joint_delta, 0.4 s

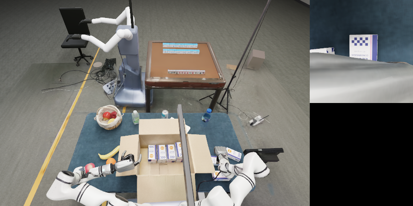R joints 41 -63 2 -100 -13 51 -45, 376 -423 70, -11 24 -96, 98 -12 -15, 83, tips -29 80 131, -43 150 141, -39 72 81, -50 83 67, -67 79 58. L joints -29 -54 -6 -87 142 90 64, 319 188 310, 81 -27 -53, -30 -95 4, 87, tips 27 74 134, 48 149 144, 39 75 76, 52 82 65, 66 79 53. Camera -119 77 1277, 66 -3 -75, -3 -100 1

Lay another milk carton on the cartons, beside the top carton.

R486452496549477500509507t500500500i500500500 L500500500500500500500507i500500500
